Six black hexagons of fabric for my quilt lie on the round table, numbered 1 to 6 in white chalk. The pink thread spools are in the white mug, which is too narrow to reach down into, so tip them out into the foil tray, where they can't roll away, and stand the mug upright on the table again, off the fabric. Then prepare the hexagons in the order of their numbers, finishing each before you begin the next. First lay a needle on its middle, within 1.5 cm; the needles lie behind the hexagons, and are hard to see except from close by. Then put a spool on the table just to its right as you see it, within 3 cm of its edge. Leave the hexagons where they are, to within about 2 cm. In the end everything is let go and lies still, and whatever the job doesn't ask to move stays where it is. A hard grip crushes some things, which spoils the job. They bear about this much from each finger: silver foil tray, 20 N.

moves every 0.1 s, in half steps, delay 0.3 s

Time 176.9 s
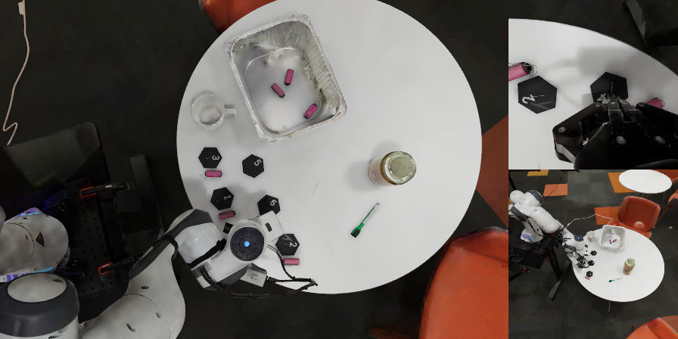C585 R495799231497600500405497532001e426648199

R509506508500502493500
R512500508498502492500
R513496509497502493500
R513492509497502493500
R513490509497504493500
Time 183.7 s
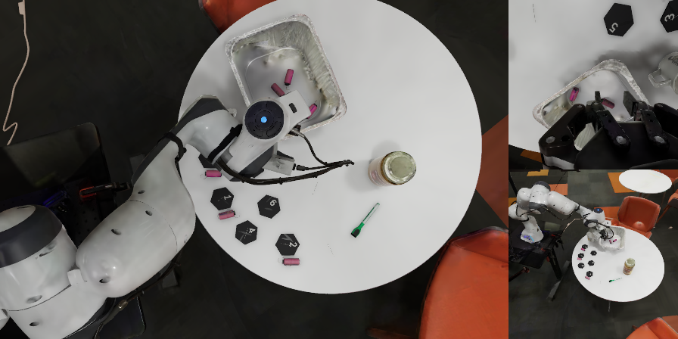C585 R514765304509598518404503527041e430646224

R541544585510502506500
R536542566508502505500
R537554564507502504500
R540564561507504504500
R543570563505504503500
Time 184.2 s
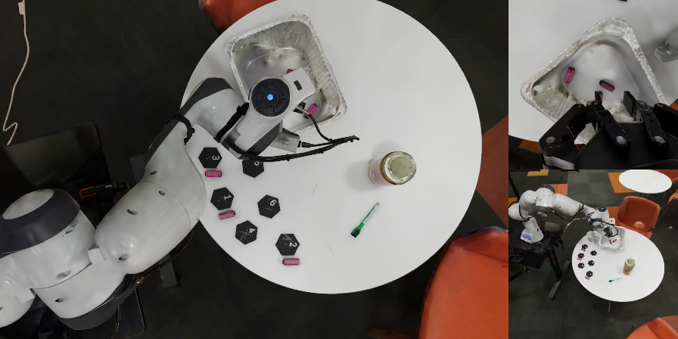C585 R517767319508597523403502526041e434653230

R540564552505504503500
R538562548505504503500
R538558541
R538556534503502502500
R535552527
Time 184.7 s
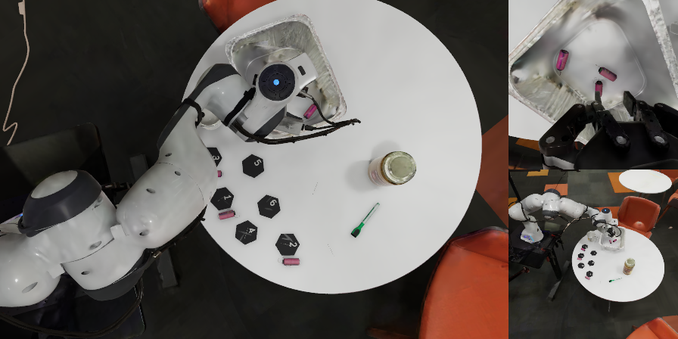C585 R520774331508596526403501526041e438663238

R532550520
R529544511502502501500
R526540507
R524538503
R524536503
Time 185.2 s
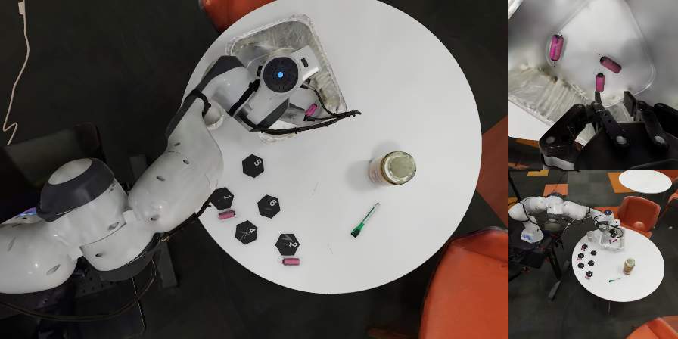C585 R522780339508595529404500527041e439672243

R524536503
R523538505
R522536500
R520532494
R518530490
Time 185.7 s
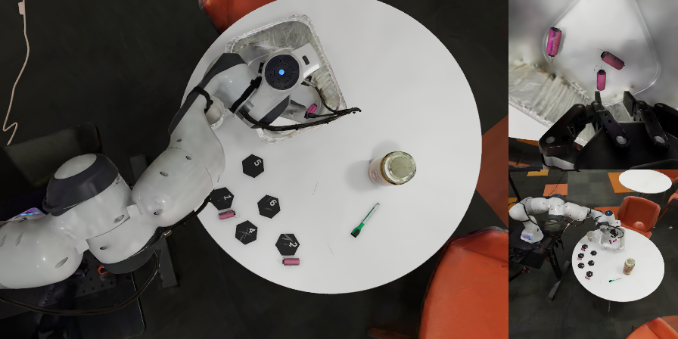C585 R523782342509595530404500527041e439675245

R517528485
R517526485
R514526485
R515522488
R513516494
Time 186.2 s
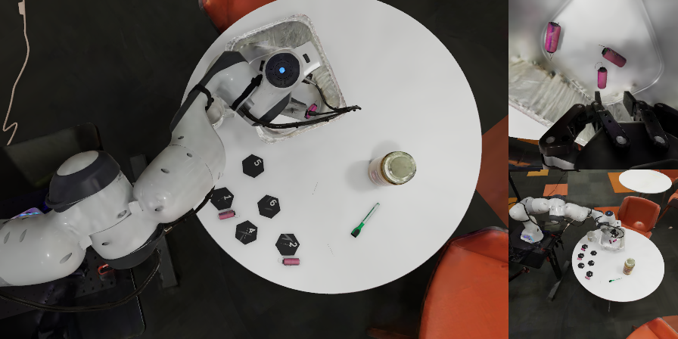C585 R524783343509595530404500527041e439677247

R510506499
R506498502
R501494503
R499494502
R496496500
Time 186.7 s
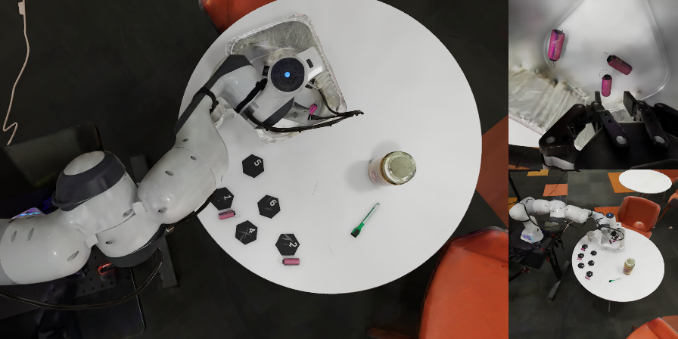C585 R526787341508595529404500527041e440681247

R497496498
R497496498
R497496498
R497496498
R497496498
R497496498
R497498498
R497498498
R497498498
R497498498
R497498498
R497498498
R498514503500496500500
R499532509
R501548517500494500500
R505560522
R510560525503496499500
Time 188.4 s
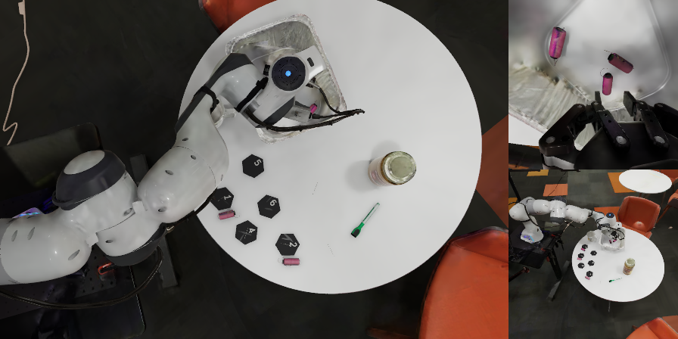C585 R526787341508596529403500526041e440682248

R516558527
R520552525
R521544523
R520538520
R519534519
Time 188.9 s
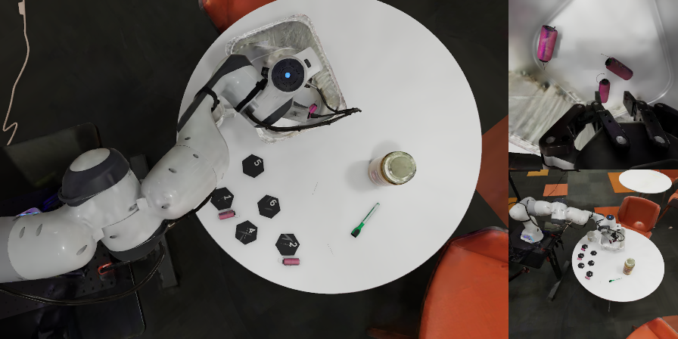C585 R524793343506596529403499523041e440686249

R517534518
R517536518
R515536517
R515532514
R513526513
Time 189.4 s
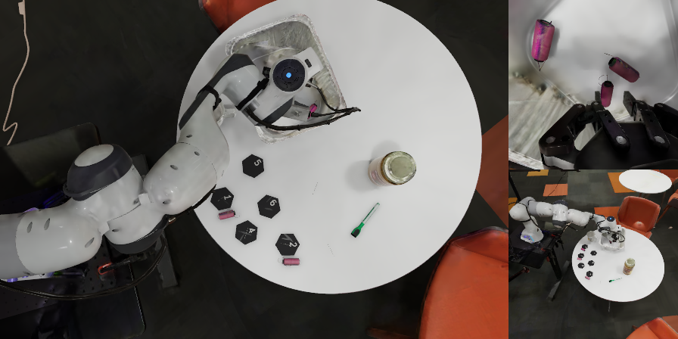C585 R525797345506595529403499523041e439691252

R512522510
R512518510
R513512509
R518504505
R520496498
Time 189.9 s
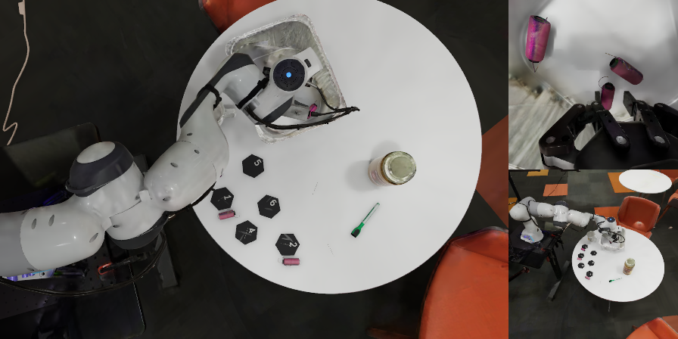C585 R525801346505596529403498522041e438695254

R518494495
R512494493
R505496496
hold
R496500500
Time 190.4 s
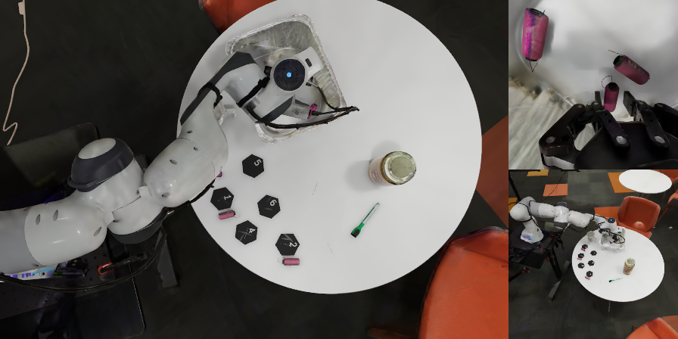C585 R527802347507595530403500524041e437698256

R496500500
R496500500
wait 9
R501496498
R501496498
R501496498500500500460
R501496498500500500460
R501496498500500500462
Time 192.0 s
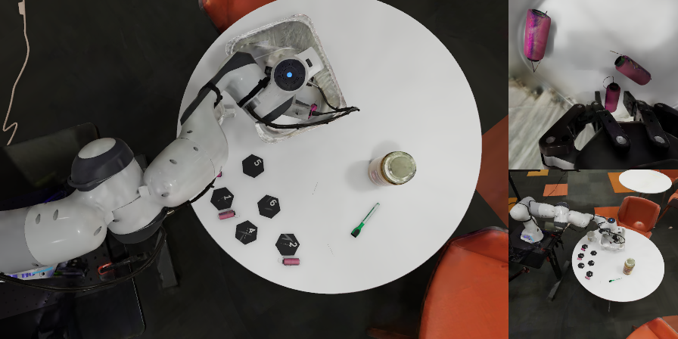C585 R527802347507595530403500523041e437698256

R499496497500500500472
R499498497500500500481
R498500499500500500482
R498500499500500500482
hold
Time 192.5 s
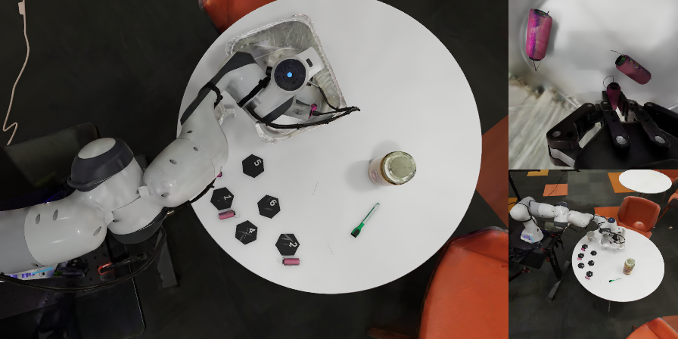C585 R527801347507595530403500523019e437698256

hold
hold
hold
hold
hold
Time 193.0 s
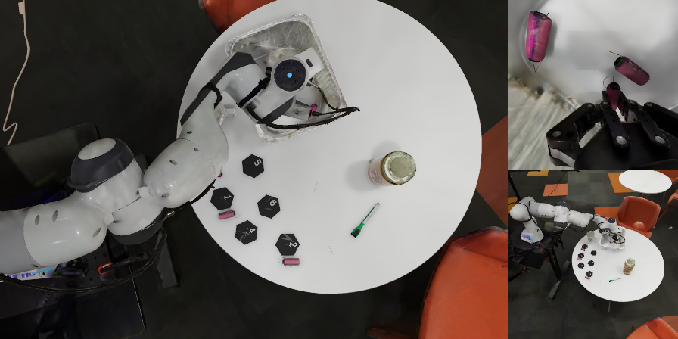C585 R527801346506595530403499523019e438696255

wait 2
R500482496
R499464490
R495430471500504500490
R489404455500506500490
R477390424500512500490
R466386397499518502490
R453392380499522502490
R444398369497524501490
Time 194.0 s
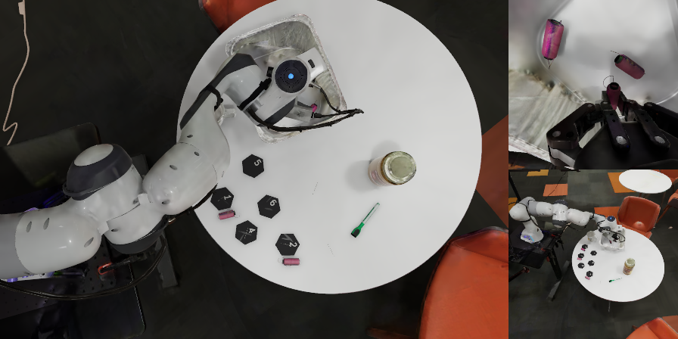C585 R528793343508595530403500525019e439688250

R438402370497524501490
R436404374497524501490
R440416390500522500490
R445428408501520498490
R451438424503520499490
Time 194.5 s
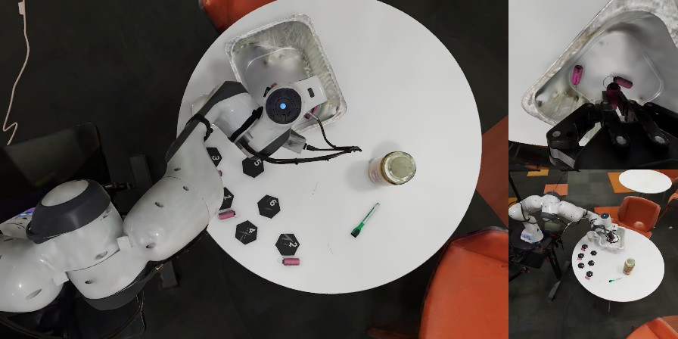C585 R525774317512595527409500542019e437661231

R463452457504514498490
R470456462504512498490
R474460459504514498490
R476460449505516496490
R483462463505512496490
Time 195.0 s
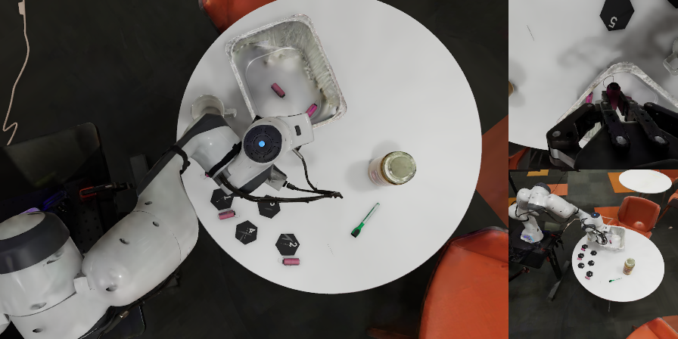C585 R518768298515596524415500553019e430646220

R484464459505512496490
R484466459505514496490
R483468452503516495490
R487468468504512493490
R489470465504512493490
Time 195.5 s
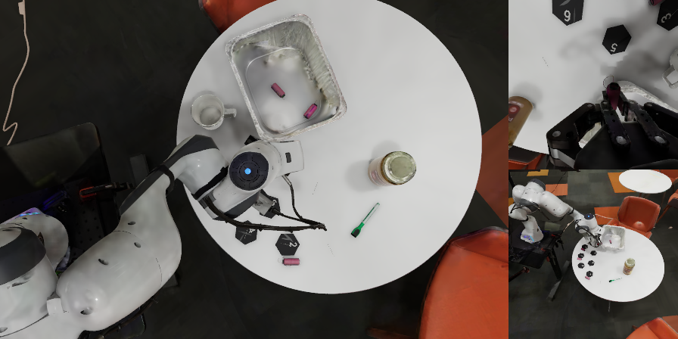C585 R514766283516596522421499561019e424639215

R489472457504514493490
R489474446503516495490
R496472462502512494490
R497478460502512494490
R498482458503512492490e476484485
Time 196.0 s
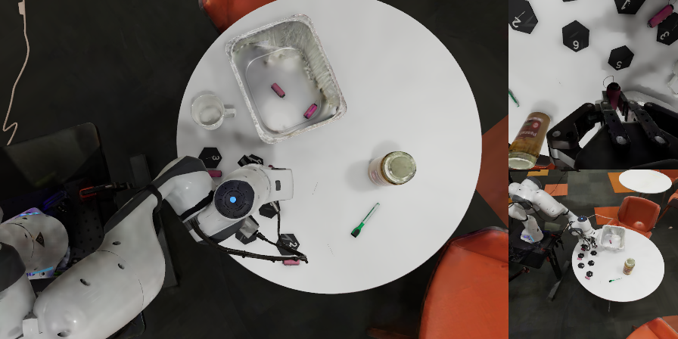C585 R509766270519596521429498570019e418634210

R497488448503514492490
R502486463503510492490
R503494462500510493490
R504500460500510493490
R504508453501510491490
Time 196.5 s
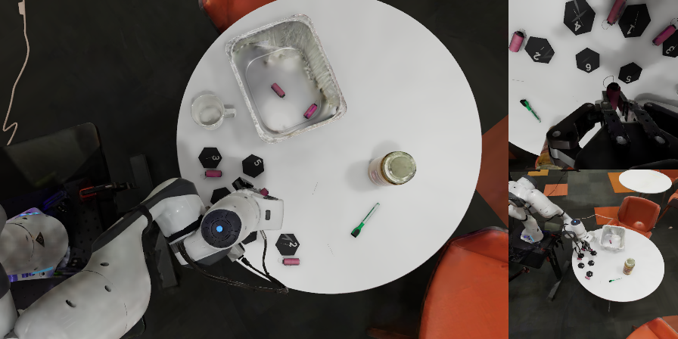C585 R505768255520596519437498578019e414631206

R508502469501506491490
R509508468501506491490
R510514466500508493490
R510522459500510493490
R515516476500506493490
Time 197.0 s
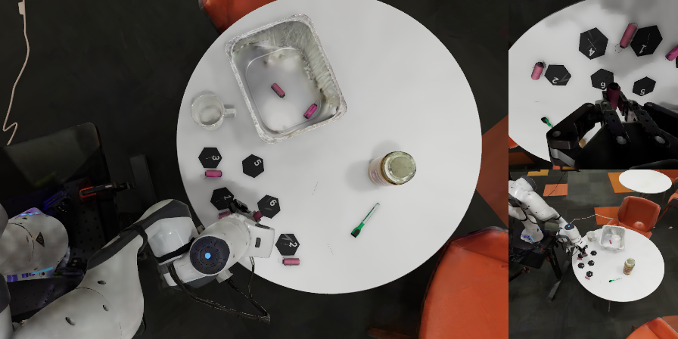C585 R501773240522596517446498584019e412631203

R516522479501506491490
R517528480503506492490
R516538472503508492490
R519532486503504495490
R521546492503502495490
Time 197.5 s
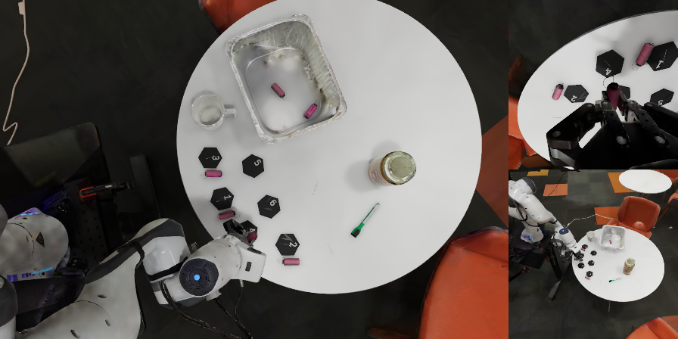C585 R497778227525596513455500589019e413632202

R524558499503500495490
R528564501502500494490
R531560508502498494490
R539556520502494494490
R544552531502492494490
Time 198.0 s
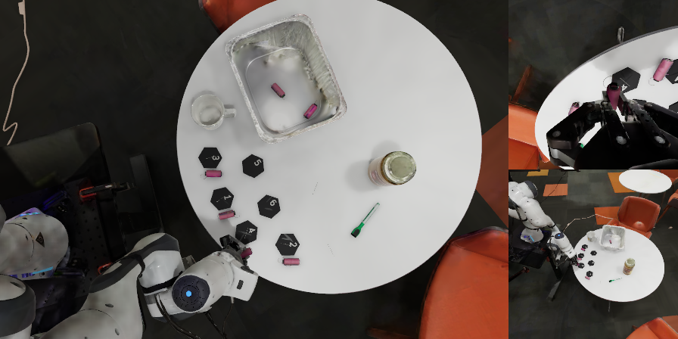C585 R494785217526596511462500593019e415635201

R547548535502492494490
R546544536503490495490
R543540537503490495490
R544534535503490495490
R542532534502490494490
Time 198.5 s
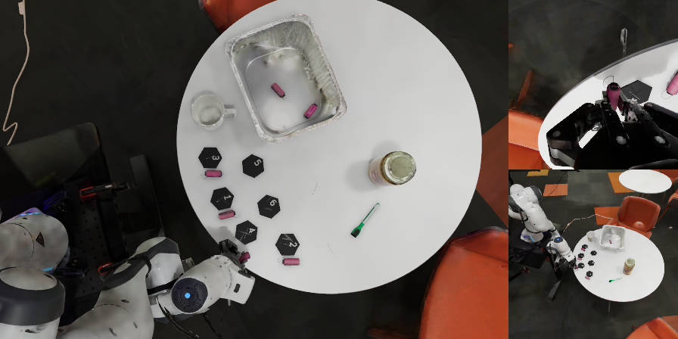C585 R493794214526596510464500593019e421640202

R541532536502490494490
R540532537502490494490
R539530539502490494490
R540524537502490494490
R540518537502492494490
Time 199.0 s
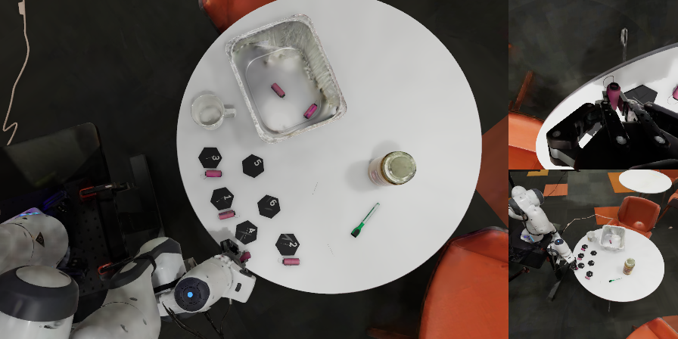C585 R493798214526596510465500594019e424643202

R540514537503492495490
R538512536503492495490
R538512536503492495490
R535512534503492495490
R528508527502494497490
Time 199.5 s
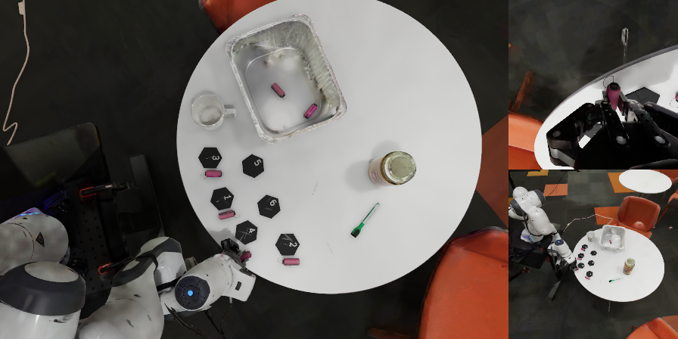C585 R494799214527596510464500593019e426645203

R517504514
R508500503
R500498496
R496496495
R496496495
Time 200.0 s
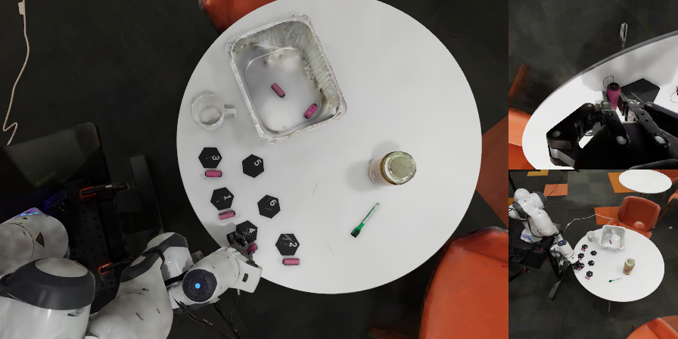C585 R499801219528595512461500592019e428648203

R496496495
R496496495
R495496497
R495496497
R496496500
R494496501
R496496502
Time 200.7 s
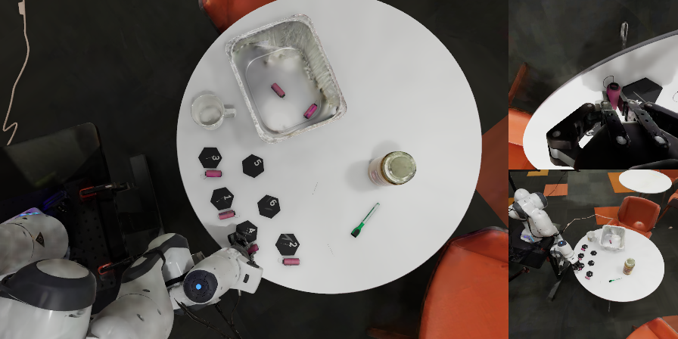C585 R499802219528595512461500592019e428649203

R496496502
R496496502
R496496502
R497496501
R497496501
R498496499
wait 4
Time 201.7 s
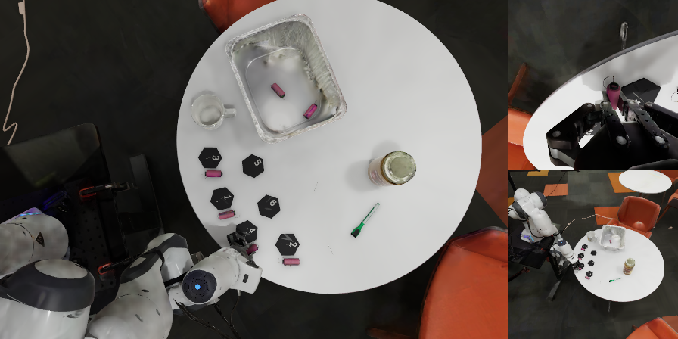C585 R499801219528595512461500592019e428648203

hold
R500502500500500500514
R500502500500500500513
R500502500500500500513
R500502500500500500506
hold
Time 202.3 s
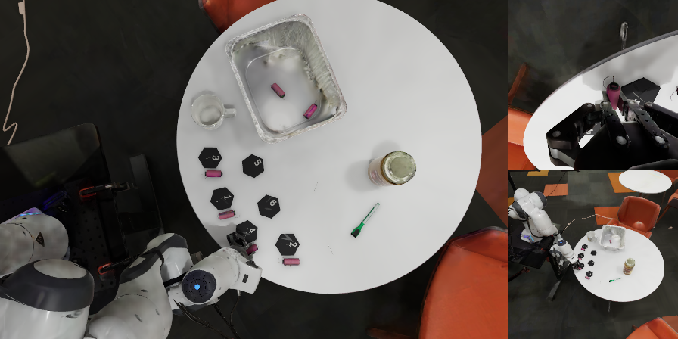C585 R498801219528595512461500592026e427648203

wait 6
R501484498
R501464498
R512432510499494502505
R522404521495488504505
R540416537490476508500
R551440547487468509500
